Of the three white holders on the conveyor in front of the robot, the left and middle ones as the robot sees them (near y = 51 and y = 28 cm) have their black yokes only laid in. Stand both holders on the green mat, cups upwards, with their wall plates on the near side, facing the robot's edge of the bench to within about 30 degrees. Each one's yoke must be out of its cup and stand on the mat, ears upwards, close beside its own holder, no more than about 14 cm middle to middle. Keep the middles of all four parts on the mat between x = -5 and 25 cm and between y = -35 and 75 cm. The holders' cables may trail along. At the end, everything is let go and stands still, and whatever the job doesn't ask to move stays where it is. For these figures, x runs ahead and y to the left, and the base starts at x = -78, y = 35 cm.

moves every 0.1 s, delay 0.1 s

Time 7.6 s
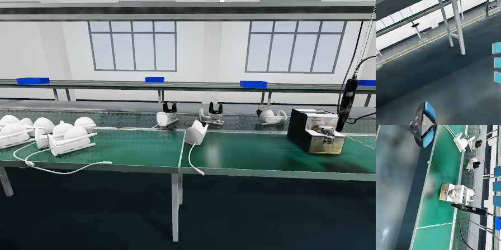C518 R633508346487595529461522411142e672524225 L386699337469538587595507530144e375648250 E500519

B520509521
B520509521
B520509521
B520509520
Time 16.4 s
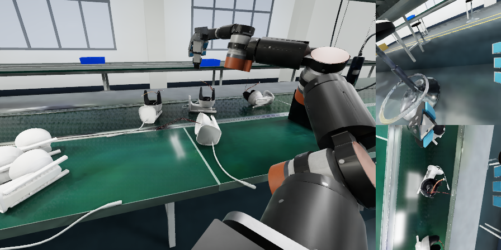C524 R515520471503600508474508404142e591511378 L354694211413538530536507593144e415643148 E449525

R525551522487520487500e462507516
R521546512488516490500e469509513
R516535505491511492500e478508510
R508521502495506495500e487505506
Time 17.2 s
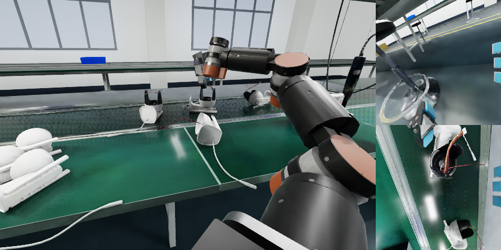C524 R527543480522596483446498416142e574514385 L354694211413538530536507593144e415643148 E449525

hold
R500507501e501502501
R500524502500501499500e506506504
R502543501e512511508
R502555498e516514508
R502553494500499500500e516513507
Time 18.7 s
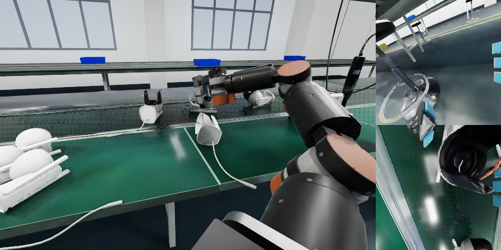C524 R527568478522596483446498416118e581520389 L354694211413538530536507593144e415643148 E449525

R500500500500500500468
R500500500500500500464
hold
hold
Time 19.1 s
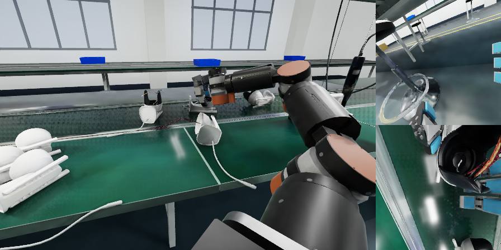C524 R527568478522596483446498416064e581520389 L354694211413538530536507593144e415643148 E449525

hold
hold
hold
hold
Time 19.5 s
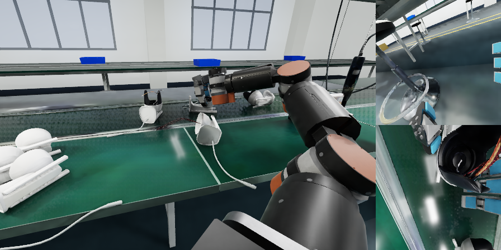C524 R527568478522596483446498416065e580520389 L354694211413538530536507593144e415643148 E449525

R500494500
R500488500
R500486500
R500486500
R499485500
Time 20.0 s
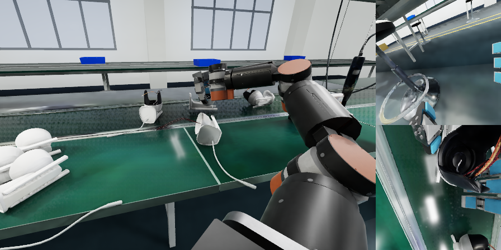C524 R527564478523596483446498416065e580519388 L354694211413538530536507593144e415643148 E449525

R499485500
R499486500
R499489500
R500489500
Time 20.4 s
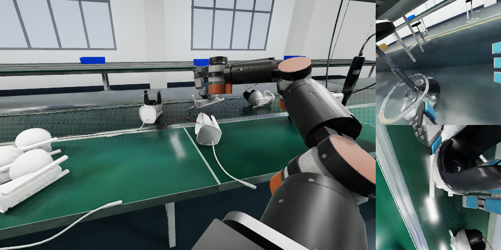C524 R527558478523596483446498416063e579517387 L354694211413538530536507593144e415643148 E449525

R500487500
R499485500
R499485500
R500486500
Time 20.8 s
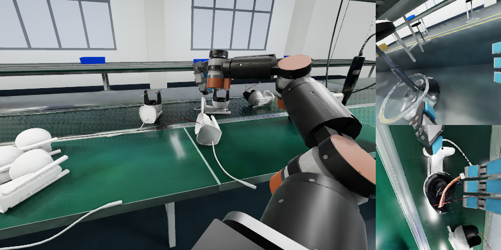C524 R527552478523596483446498416062e577516386 L354694211413538530536507593144e415643148 E449525

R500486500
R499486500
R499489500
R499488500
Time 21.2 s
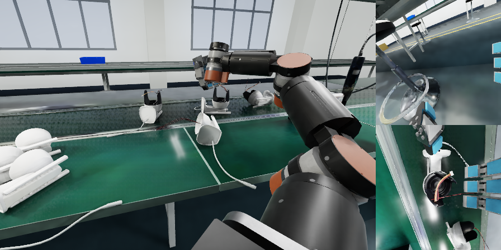C524 R527547478523596483446498416062e576514385 L354694211413538530536507593144e415643148 E449525

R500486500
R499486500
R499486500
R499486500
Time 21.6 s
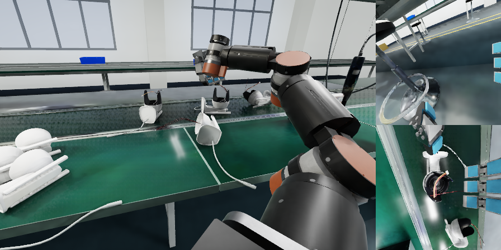C524 R527541478523596483446498416062e573513384 L354694211413538530536507593144e415643148 E449525

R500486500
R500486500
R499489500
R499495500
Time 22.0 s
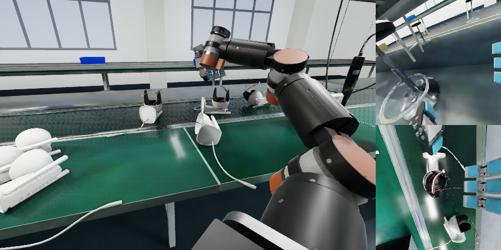C524 R527535478523596483446498416062e571512383 L354694211413538530536507593144e415643148 E449525

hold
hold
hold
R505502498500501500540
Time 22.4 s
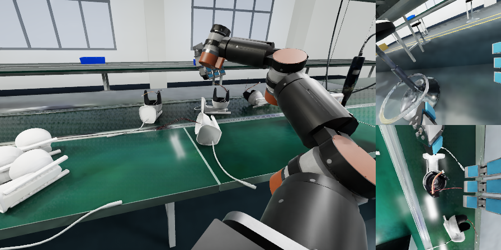C524 R527535478522596483446498416062e570512383 L354694211413538530536507593144e415643148 E449525

R510503496500503500540
R513503496500503500535
R512504496500503500518
R512504497500503500508
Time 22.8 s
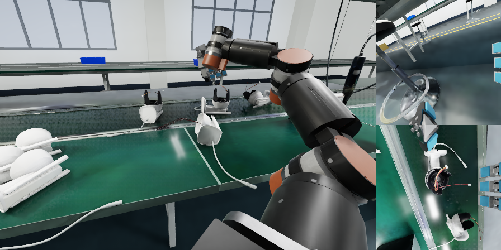C524 R531536477521596482443497418111e574511383 L354694211413538530536507593144e415643148 E449525

R510503497
R508502497500502500500
R508502498
R507502498500502499500
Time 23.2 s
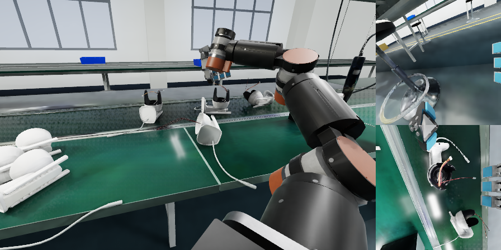C524 R535537476521596481440497420115e577511382 L354694211413538530536507593144e415643148 E449525

R507502498
R506502498500501500500
R506501498500502500500
R505501499
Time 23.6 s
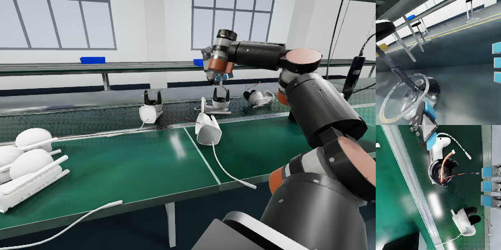C524 R538538475521596481438497421115e579512382 L354694211413538530536507593144e415643148 E449525

R504501499
R504501499500501500500
R504501499
R503501499
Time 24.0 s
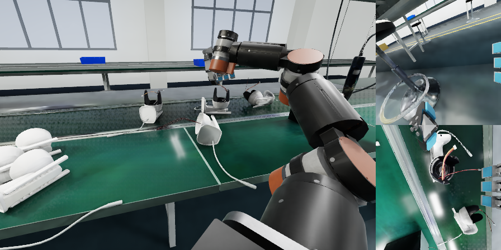C524 R539539474521596480437498422115e580512382 L354694211413538530536507593144e415643148 E449525

R503501499500501500500
R503501499
R503501499
R503501499
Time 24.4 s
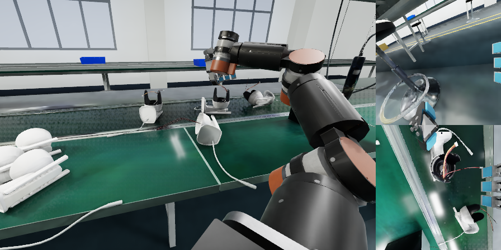C524 R540539474521596480437498423115e581512382 L354694211413538530536507593144e415643148 E449525

R502500500500501500500
R502500500
R502501499
R503501499
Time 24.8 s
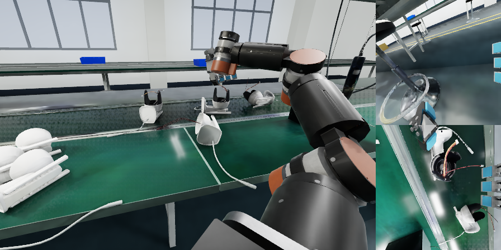C524 R541539474520596480436498423115e582512382 L354694211413538530536507593144e415643148 E449525

R503501499500501500500
R502501499
R502500500
R502500500
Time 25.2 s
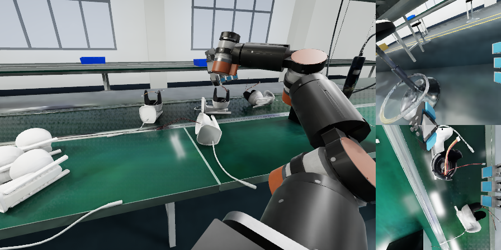C524 R542540473520596480435497424115e583512382 L354694211413538530536507593144e415643148 E449525

hold
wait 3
R501507501501501500500e503502501
R503525503e508508505
R504546504e514513508
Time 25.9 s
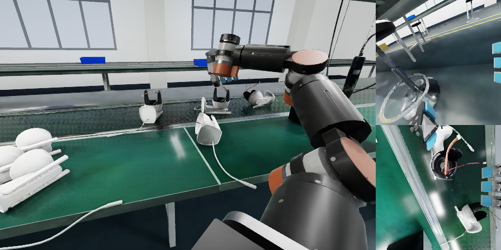C524 R543543474520596481435498424115e584513382 L354694211413538530536507593144e415643148 E449525

R504558501e515516508
R504556496e515515507
R503538495499499499500e510511505
R502516498e504504502
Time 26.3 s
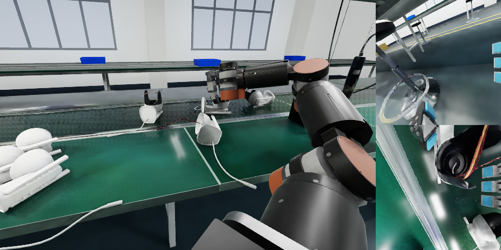C524 R544564473520596481435498424116e590518385 L354694211413538530536507593144e415643148 E449525

R501504500
R500500500
hold
hold
